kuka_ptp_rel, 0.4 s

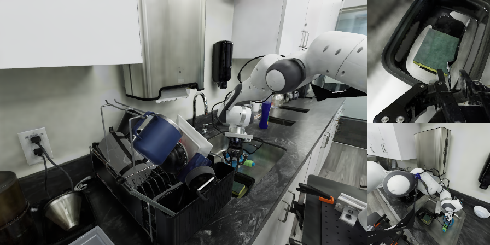R joints -23 70 -18 -75 41 101 12, 491 -239 -81, -22 62 -75, 94 33 -1, 26. Camera 241 564 472, 54 -77 -34, -82 -57 -1

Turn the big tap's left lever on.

PTP_REL {A1 -0.32, A2 -0.30, A3 -0.31, A4 0.75, A5 -0.33, A6 -1.03, A7 0.26}
GRIP(25.8)
